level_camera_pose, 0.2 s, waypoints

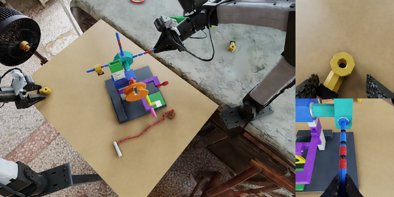R 20 547 405, -81 49 -31, -35 2 94, 8. L -458 686 302, 61 71 36, 53 -2 -85, 54. Camera 709, -2 93 37, 100 2 0
R505637351419549469465502594008 L386672326561571536553498415054

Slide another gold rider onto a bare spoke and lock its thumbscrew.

R505637351419549469465502594005 L385672324560570538553501415054
